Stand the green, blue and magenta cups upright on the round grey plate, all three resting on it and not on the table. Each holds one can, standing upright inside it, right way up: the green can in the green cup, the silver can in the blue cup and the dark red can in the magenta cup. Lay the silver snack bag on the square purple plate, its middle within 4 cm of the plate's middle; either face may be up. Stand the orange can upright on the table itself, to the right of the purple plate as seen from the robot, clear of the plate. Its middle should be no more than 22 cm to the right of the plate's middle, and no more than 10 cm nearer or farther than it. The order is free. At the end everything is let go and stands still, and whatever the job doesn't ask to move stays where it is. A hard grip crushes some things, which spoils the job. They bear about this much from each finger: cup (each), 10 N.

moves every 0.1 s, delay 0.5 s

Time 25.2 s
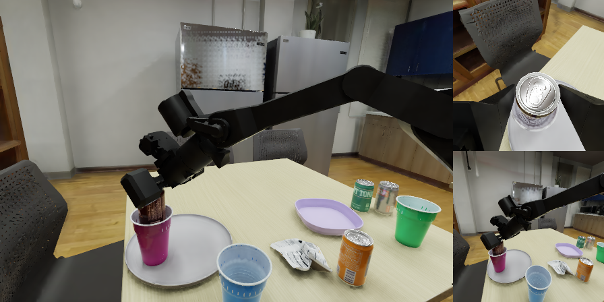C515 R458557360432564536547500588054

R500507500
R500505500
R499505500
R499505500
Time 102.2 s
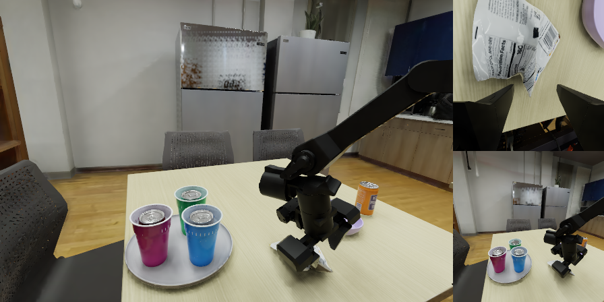C515 R556588350532593518582463544058

R500505500
R500505500
R501505500
R501505499
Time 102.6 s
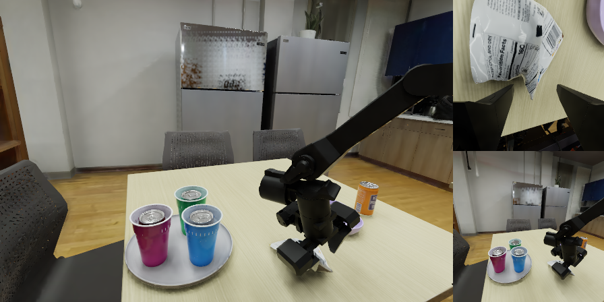C515 R556590350533593518582463544058

R500505499
R500505500
R501505500
R501504500
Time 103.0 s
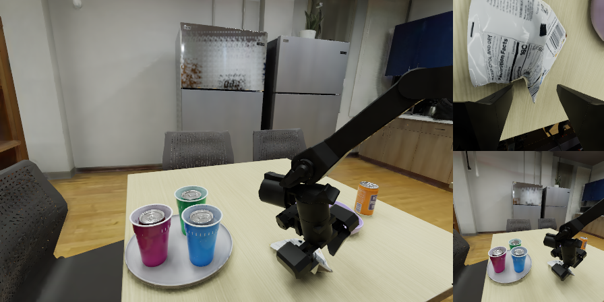C515 R556592350532593518582463544058

R500503500
hold
hold
hold
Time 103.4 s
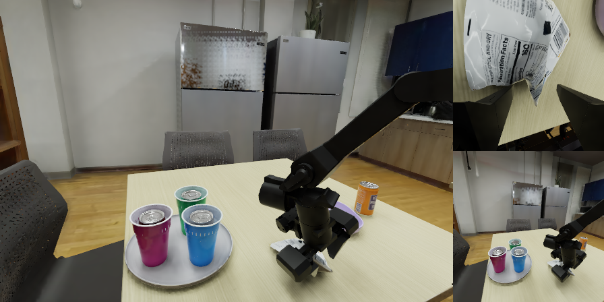C515 R556594350532593518582463544058

hold
R500500500500499499460
R501500499500499499460
R500500500500500500462
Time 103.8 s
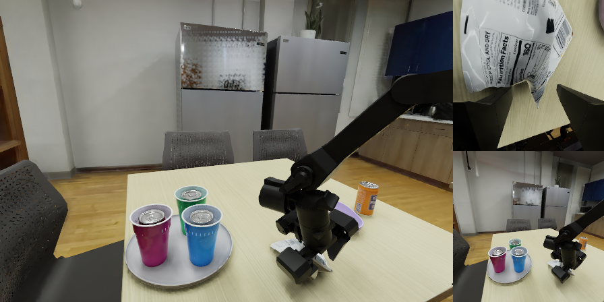C515 R556595350533593518582463544058

R500500500500500500484
R500500499500500500493
R500500499500500500493
R500500500500500500493
R501489500
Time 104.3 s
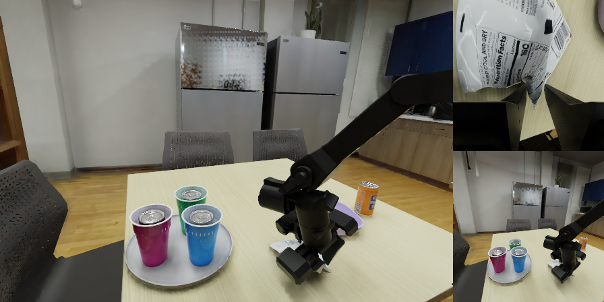C515 R556595350533593518581462544015

R501478501
R505465513500504500490
R509458523500508500494
R512455532501510501494
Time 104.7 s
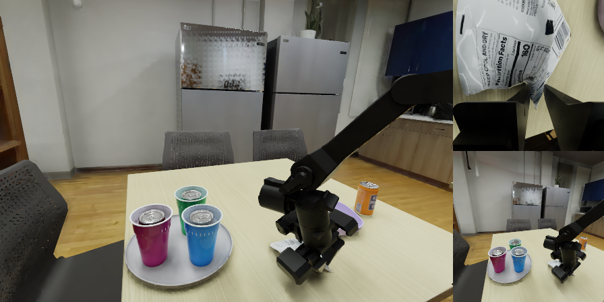C515 R556595350533593518581462544015

R514457534501510500494
R508475521501505500490
R503492507
hold
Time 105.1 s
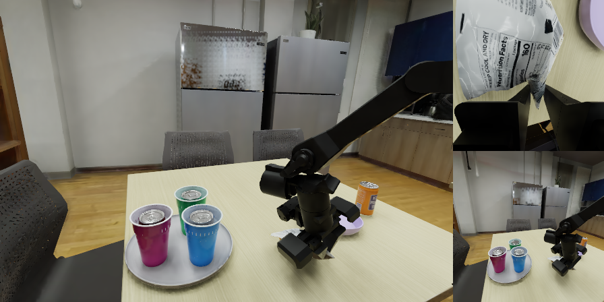C515 R558583355534593516584462540013

hold
hold
hold
hold
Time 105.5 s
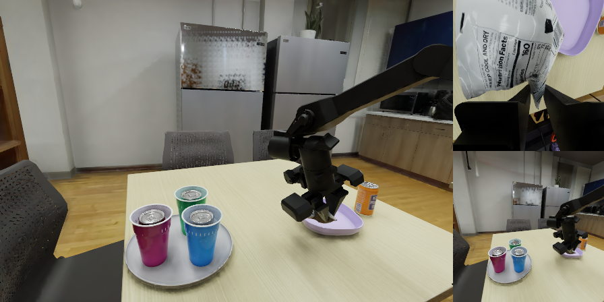C515 R561572363535593514586462533013

R503501507500502500490
R511503526500507500490
R525507548500512500490
R540511562500515500490
R549514562501515500490
R550515551500514500490
R536511532500509500490
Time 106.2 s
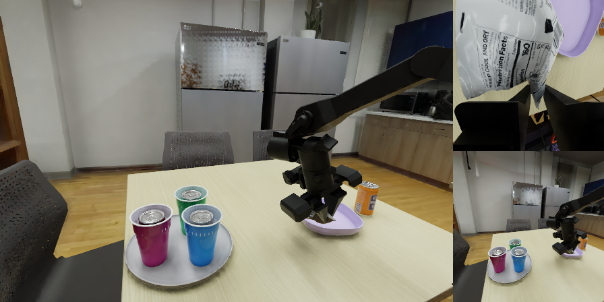C515 R562573367536593513588462530013

R515505513500503500490
R502501502
hold
hold
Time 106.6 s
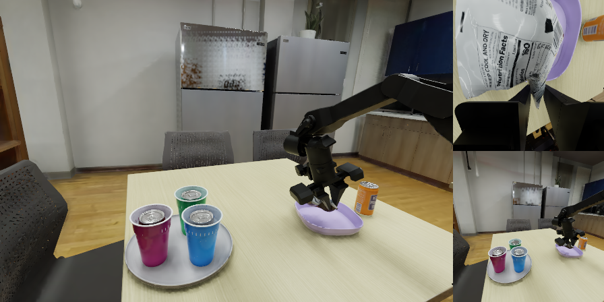C515 R580579390537593506592462511013

hold
hold
hold
R501501500
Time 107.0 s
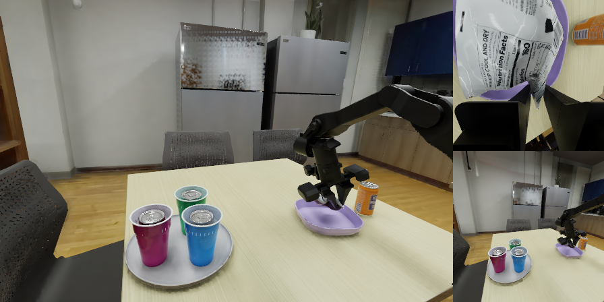C515 R584580393537593504592462509013

R500503500
R500504500
R500505500
R500505499
R500505499
R500505499
R500505500
R500504500
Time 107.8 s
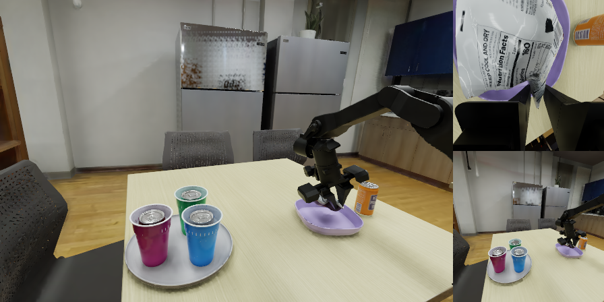C515 R584581393537593504592462509013

R500504499
R500505499
R500505499
R500504500
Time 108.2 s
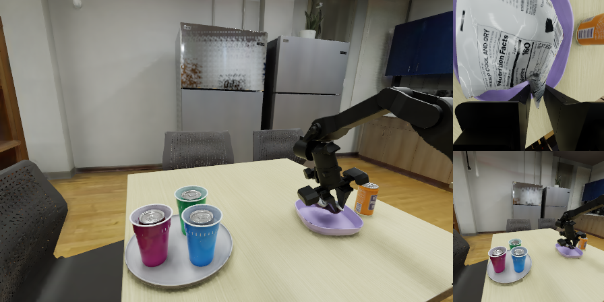C515 R584583393537593504592462509013

R500505499
R500505499
R500505500
R500505500
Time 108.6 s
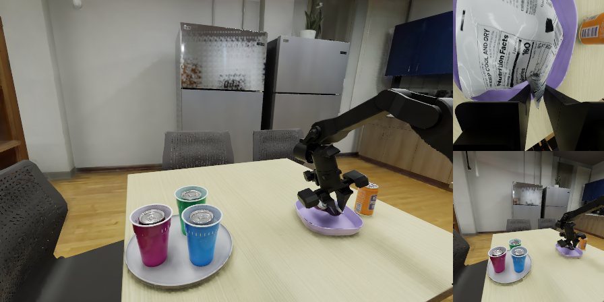C515 R584585393537593504592462509012

R501505499
R501505499
R501504500
R500504500
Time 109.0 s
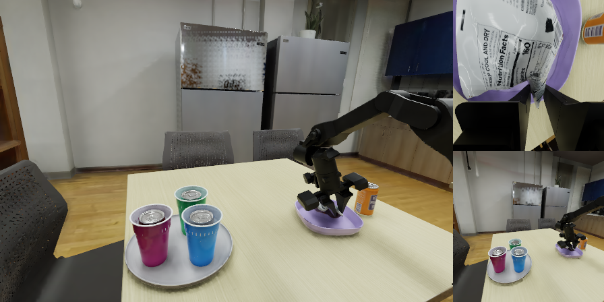C515 R584587392537593504592462509012

R500505499
R500503500
hold
hold
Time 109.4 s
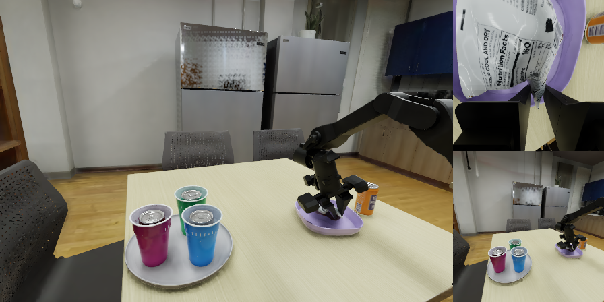C515 R584589392537593504592462509012

hold
hold
R500499500500501500540
R500499500500501500540
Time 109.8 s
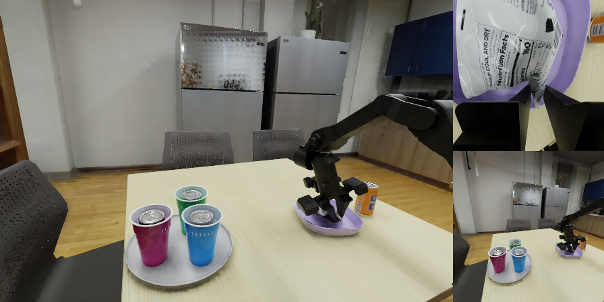C515 R584590392537593504592462509012

R500489499500500500540
R500480499500500500540
R500467500500500500528
R500461500500500500517
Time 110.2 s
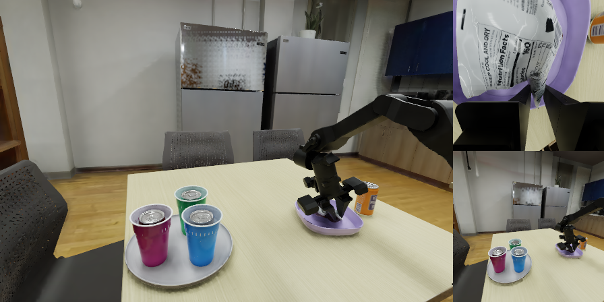C515 R584590392537593504592462509015

R500458499
R500458499
R500458499
R500458499
